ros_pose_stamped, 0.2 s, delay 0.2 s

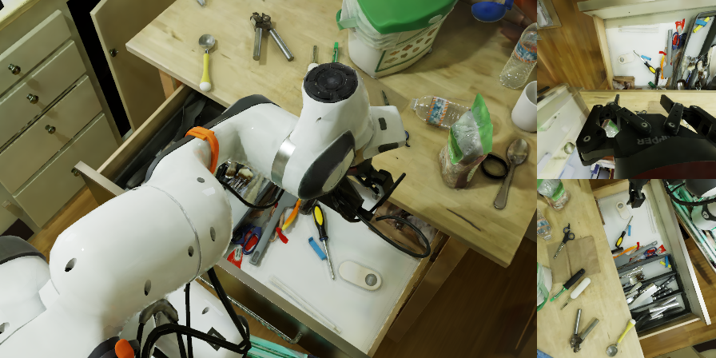R 336 -210 181, 20 -19 -96, 35 93 -11, 89. Camera -185 -219 1032, 48 17 -86, 33 -94 0
pose: {position: {x: 0.3359, y: -0.2096, z: 0.1811}, orientation: {x: 0.172, y: 0.976, z: -0.076, w: 0.114}}
gripper: {position: 0.0886}

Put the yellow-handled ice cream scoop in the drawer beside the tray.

pose: {position: {x: 0.3602, y: -0.1767, z: 0.1734}, orientation: {x: 0.143, y: 0.982, z: -0.070, w: 0.103}}
gripper: {position: 0.0879}
